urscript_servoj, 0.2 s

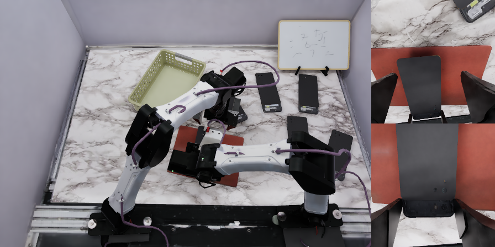R joints 74 109 74 -47 36 87, 169 33 54, 58 -6 -81, -24 -96 -10, 75. L joints -47 127 111 -61 -7 -30, 321 -22 84, 26 -7 -96, -27 -96 0, 92. Camera -155 76 940, 49 0 -87, -3 -100 -2
servoj([1.2832, 1.9063, 1.2987, -0.8200, 0.6240, 1.5137]) # right
rq_move(47) # right
servoj([-0.8177, 2.2165, 1.9369, -1.0618, -0.1270, -0.5295]) # left
rq_move(1) # left

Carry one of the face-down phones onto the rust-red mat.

servoj([1.3038, 1.9356, 1.2918, -0.8913, 0.6766, 1.5387]) # right
rq_move(85) # right
servoj([-0.8176, 2.2286, 1.9227, -1.0332, -0.1202, -0.5436]) # left
